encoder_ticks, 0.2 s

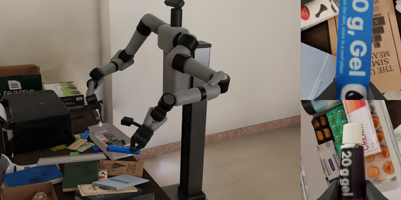R joints -27 22 -46 -95 -7 45 -67, 471 35 107, -18 53 -83, 97 -6 -25, 25. L joints 43 71 48 -118 29 35 -55, 402 435 126, 42 -32 -85, -60 -80 0, 27. Torso joints 697. Base. Camera 775 1716 832, -31 -89 -34, -94 33 0
1739,2298,1528,971,1964,2563,1288,25,2542,2852,2592,705,2378,2441,1422,27,697,0,0,2048

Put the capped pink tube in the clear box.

1702,2226,1495,1074,1931,2478,1204,20,2542,2852,2592,705,2378,2441,1422,21,697,0,0,2048
